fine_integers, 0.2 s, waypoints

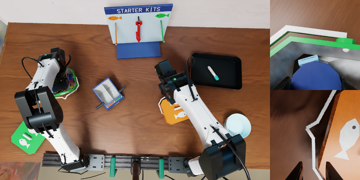R 326 -149 123, 12 -16 -98, -84 -55 -1, 20. L 357 428 43, -26 44 -86, 87 49 -1, 45. Camera 145 6 874, 25 1 -97, 3 -100 0
32580,-14879,12287,26788,-14495,2785,2025,35717,42818,4316,-13464,-22837,-3536,4505

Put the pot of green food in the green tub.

33096,-14799,12027,26811,-14208,2704,1979,35794,42860,4348,-13580,-22900,-3525,0
